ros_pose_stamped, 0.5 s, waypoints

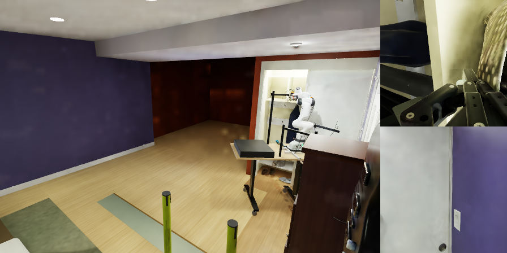R 751 -238 633, 69 -36 -63, 48 -43 77, 0. Camera -2634 1396 1067, 96 5 -26, 5 -100 0
pose: {position: {x: 0.7505, y: -0.2380, z: 0.6334}, orientation: {x: 0.806, y: 0.407, z: 0.252, w: 0.348}}
gripper: {position: 0.0005}

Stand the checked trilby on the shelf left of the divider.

pose: {position: {x: 0.7551, y: -0.2339, z: 0.6500}, orientation: {x: 0.814, y: 0.399, z: 0.249, w: 0.341}}
gripper: {position: 0.0405}
